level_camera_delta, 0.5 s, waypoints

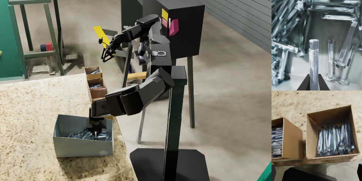R -218 1013 1860, -60 72 -35, -21 29 93, 99. L -210 1112 1214, -11 99 9, 99 10 12, 8. Base. Camera 1203, 0 56 83, 100 0 0

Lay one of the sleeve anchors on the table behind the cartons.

R500500500500500500501 L504492505503500501492
